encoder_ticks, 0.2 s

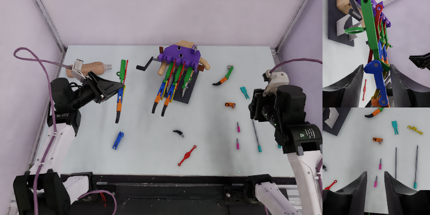R joints 6 47 62 -48 1 1, 242 -283 269, 83 7 -55, 9 -100 0, 28. L joints 7 63 40 13 50 -53, 320 194 267, 71 -69 -10, -28 -41 87, 43. Camera -174 18 958, 51 2 -86, 2 -100 -1
2111,2581,2748,1497,2054,2054,28,2125,2770,2508,2196,2616,1449,43

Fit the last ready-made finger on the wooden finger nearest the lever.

2111,2581,2748,1497,2054,2054,28,2021,2970,2481,2580,2642,1153,0
